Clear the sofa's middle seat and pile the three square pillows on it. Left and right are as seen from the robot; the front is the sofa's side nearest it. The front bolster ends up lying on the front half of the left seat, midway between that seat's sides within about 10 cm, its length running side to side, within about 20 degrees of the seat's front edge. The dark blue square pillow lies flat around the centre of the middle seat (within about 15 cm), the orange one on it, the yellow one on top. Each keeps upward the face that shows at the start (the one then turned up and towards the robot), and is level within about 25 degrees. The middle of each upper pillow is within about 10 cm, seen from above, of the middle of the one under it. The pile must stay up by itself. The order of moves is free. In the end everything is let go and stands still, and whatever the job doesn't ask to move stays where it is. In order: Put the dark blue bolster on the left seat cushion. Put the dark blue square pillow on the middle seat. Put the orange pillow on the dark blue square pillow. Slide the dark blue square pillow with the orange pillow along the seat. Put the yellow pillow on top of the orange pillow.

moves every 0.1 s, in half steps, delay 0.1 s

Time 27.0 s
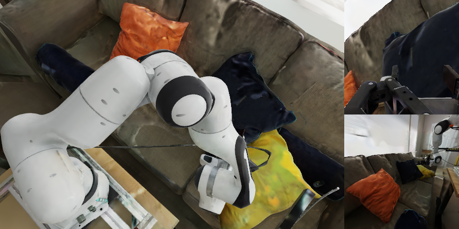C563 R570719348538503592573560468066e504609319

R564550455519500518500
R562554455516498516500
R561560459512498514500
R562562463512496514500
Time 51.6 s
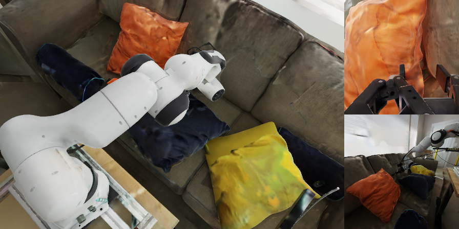C563 R515747459456528586583548527049e491642339

R500494498
R500496498
hold
hold
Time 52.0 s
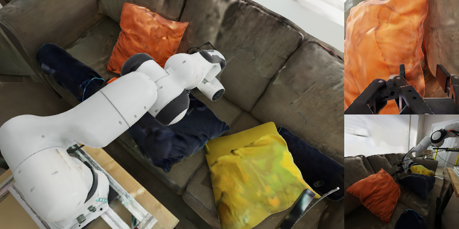C563 R515746459456528585583548527049e491641339

hold
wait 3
R495510523
R488518544
R481528565500502498500
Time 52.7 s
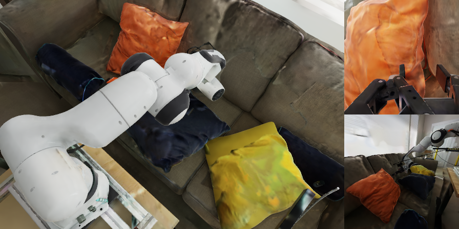C563 R514746459456528585583548528049e490641339

R475538580
R470538577
R469534567
R468528545498502502500
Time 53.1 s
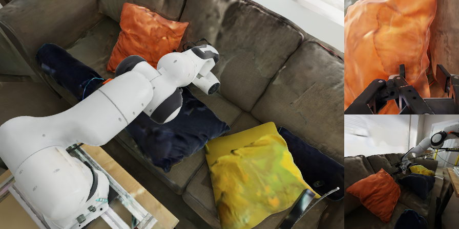C563 R509748468455529585583547528049e485647342

R469522526497500506500
R467516513495498511500
R462514503496496513500
R447516499496492515500
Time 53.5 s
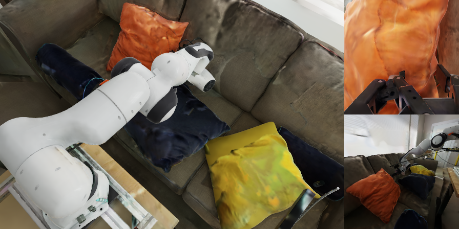C563 R505750471454529584582550528049e482651344

R437518497494488515500
R435518495496486515500
R430518493496484515500
R434518491496484513500
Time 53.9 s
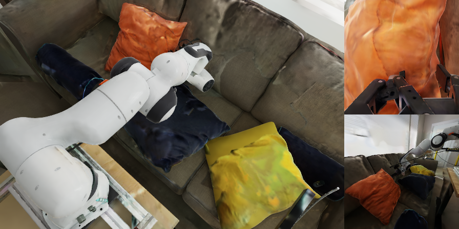C563 R502750471452528583580554528049e482651344

R440518490498484512500
R444518490497484510500
R448518491497484510500e478526505
R451518499497486506485e475530506
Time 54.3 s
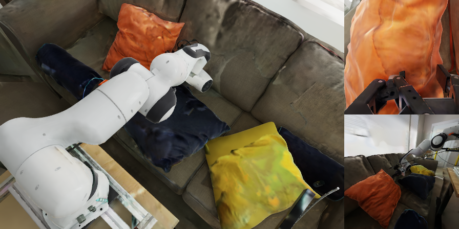C563 R497751470448527581576558530049e481651345

R456518506499488504485
R459514512499492504489
R468510515501494506464
R473508510501494506466
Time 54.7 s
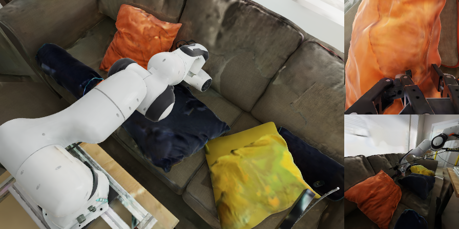C563 R494752470445528579575559531033e480652345

R477508509503496506467
R477508507503496504473
R477508507503496504474
R479508507503496504474
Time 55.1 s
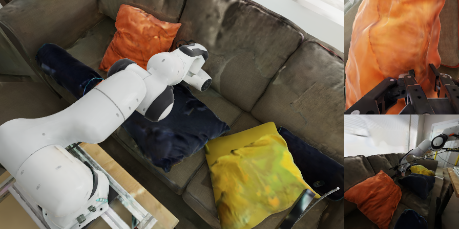C563 R494752470445528579574559531026e479652345

R479506507503496504490
R479506507
R479506507
R481506507
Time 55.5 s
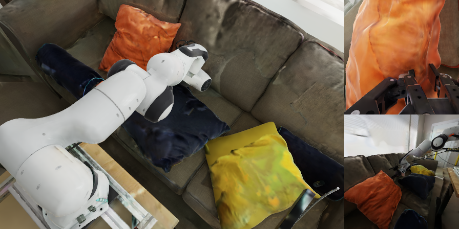C563 R494752470445527579574559531026e479653345

R481506507
R481506507
R481506507
R481506507
R481506507
R481506507
R481506507
R481506507
R471490492501490508490
R459474477502482516490
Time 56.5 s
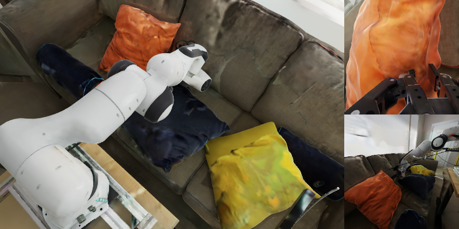C563 R493752470445527579574560532025e479653345

R440458462505474523490
R433446451506470527490
R439426456502470532477
R449410465499472536478
